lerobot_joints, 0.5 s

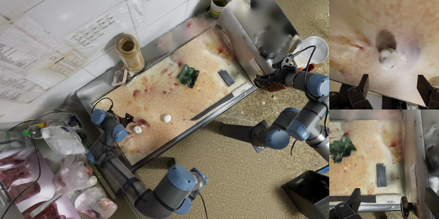R joints -73 -55 -113 -76 83 15, 377 -387 420, 45 1 -89, -1 -100 -1, 88. L joints -71 -113 -92 -90 86 -10, 519 345 128, -38 -21 -90, 48 -88 0, 69. Camera 448 141 1447, 4 -2 -100, -55 -84 0
{"right_j1.pos": -72.8, "right_j2.pos": -54.9, "right_j3.pos": -112.7, "right_j4.pos": -76.3, "right_j5.pos": 82.8, "right_j6.pos": 15.3, "right_grip.pos": 100, "left_j1.pos": -71.3, "left_j2.pos": -113.0, "left_j3.pos": -92.1, "left_j4.pos": -90.5, "left_j5.pos": 86.0, "left_j6.pos": -9.7, "left_grip.pos": 79}

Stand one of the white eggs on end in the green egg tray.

{"right_j1.pos": -72.8, "right_j2.pos": -54.9, "right_j3.pos": -112.7, "right_j4.pos": -76.3, "right_j5.pos": 82.8, "right_j6.pos": 15.3, "right_grip.pos": 100, "left_j1.pos": -70.1, "left_j2.pos": -126.6, "left_j3.pos": -85.9, "left_j4.pos": -101.5, "left_j5.pos": 83.6, "left_j6.pos": -8.0, "left_grip.pos": 78}
